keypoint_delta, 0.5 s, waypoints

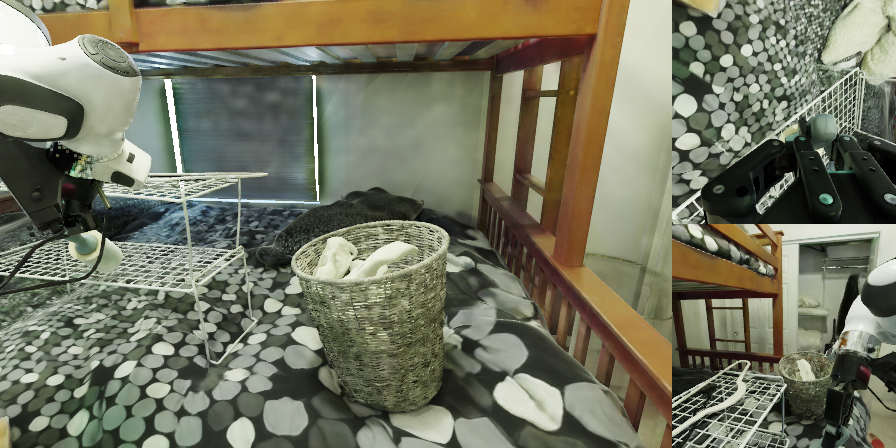R -462 204 640, -57 74 35, -64 -67 37, 18. Camera 524, 0 30 95, 100 1 0

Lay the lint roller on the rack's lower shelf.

R453613562521433606547452587
